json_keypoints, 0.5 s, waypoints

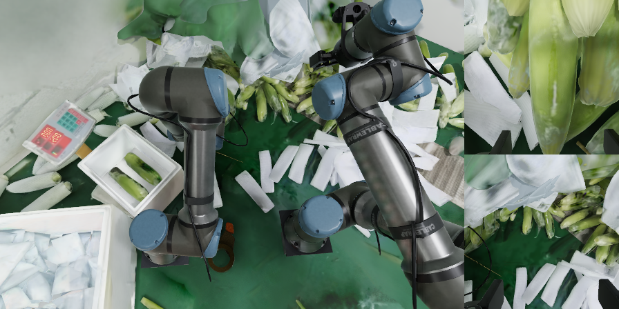R 376 -304 680, 49 1 -87, 2 -100 0, 88. L 561 155 141, 33 44 -84, 22 -90 -38, 86. Camera -195 13 1270, 46 -2 -89, -7 -100 -1
{"right": {"points": [317.3, -305.5, 784.6, 375.1, -250.5, 680.0, 376.9, -358.1, 679.8]}, "left": {"points": [521.7, 102.4, 241.2, 572.7, 107.2, 120.5, 549.5, 202.3, 160.9]}}

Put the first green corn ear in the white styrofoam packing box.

{"left": {"points": [543.4, 136.2, 180.3, 595.2, 141.5, 60.9, 575.0, 233.2, 99.3]}}
